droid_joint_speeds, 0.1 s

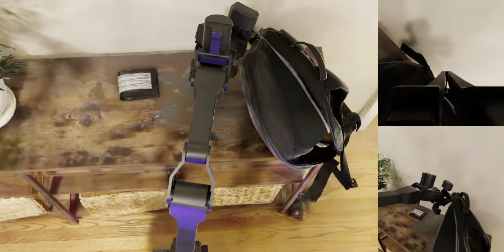R joints -15 108 92 -9 21 -80, 526 -208 580, 72 -57 -39, 30 -25 92, 3. Camera -124 -3 1530, 40 -4 -92, -10 -100 0

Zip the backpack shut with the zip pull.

[0.02, 0.05, -0.02, 0.05, 0.04, -0.04, 1.00]
